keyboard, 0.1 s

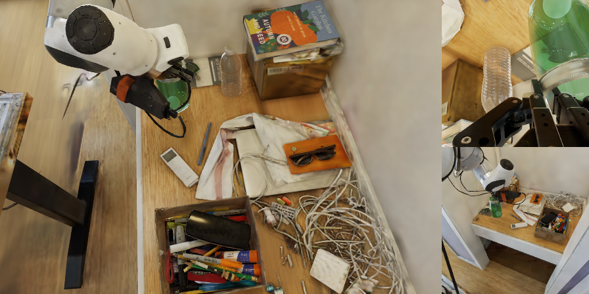R -102 567 507, 26 83 50, -86 -4 51, 12. Camera 769, 0 89 46, 100 0 0

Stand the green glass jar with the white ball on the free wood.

> a2 f8 x12
